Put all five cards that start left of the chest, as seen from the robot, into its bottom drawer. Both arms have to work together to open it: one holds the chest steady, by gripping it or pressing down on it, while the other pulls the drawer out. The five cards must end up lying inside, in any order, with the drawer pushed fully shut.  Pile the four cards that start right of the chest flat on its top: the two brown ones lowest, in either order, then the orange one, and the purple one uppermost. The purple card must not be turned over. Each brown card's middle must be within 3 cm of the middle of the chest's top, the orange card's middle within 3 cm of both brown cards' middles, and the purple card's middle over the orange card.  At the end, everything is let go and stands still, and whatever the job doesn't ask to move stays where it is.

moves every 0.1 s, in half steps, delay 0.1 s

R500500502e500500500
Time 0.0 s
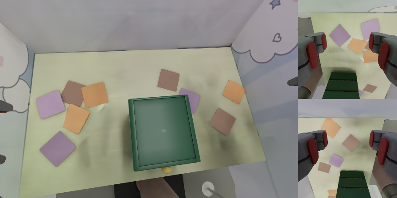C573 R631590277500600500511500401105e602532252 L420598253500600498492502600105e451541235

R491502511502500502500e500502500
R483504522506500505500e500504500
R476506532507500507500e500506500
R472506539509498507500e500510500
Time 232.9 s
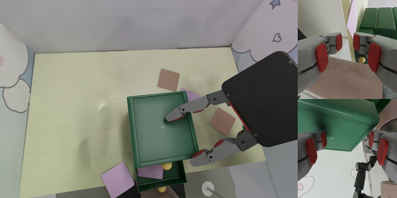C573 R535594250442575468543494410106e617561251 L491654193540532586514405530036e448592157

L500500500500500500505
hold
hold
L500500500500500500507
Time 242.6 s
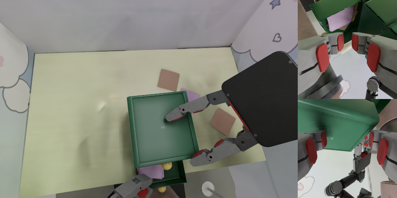C573 R535594250442575468543494410106e617561251 L514625215571557542495445583024e446556231

hold
hold
hold
hold
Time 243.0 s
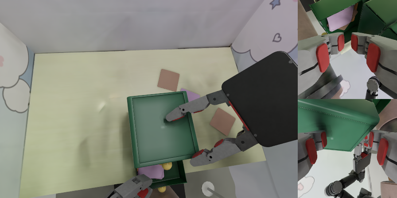C573 R535594250442575468543494410106e617561251 L514625215571557542495445583024e446556231

hold
hold
hold
hold
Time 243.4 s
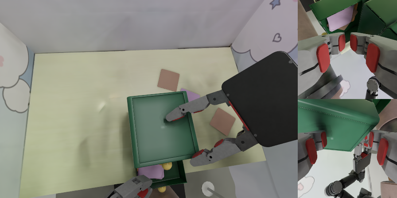C573 R535594250442575468543494410106e617561251 L514625215571557542495445583023e446556231

hold
hold
hold
hold
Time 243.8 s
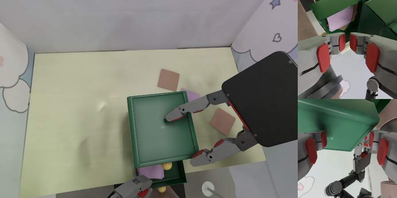C573 R535594250442575468543494410106e617561251 L514625215571557542495445583022e446556231

hold
hold
hold
hold
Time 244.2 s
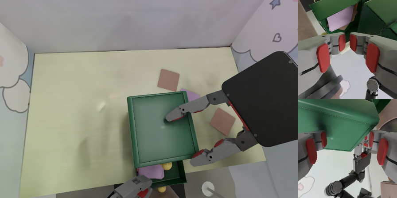C573 R535594250442575468543494410106e617561251 L514625215571557542495445583021e446556231

hold
hold
hold
hold
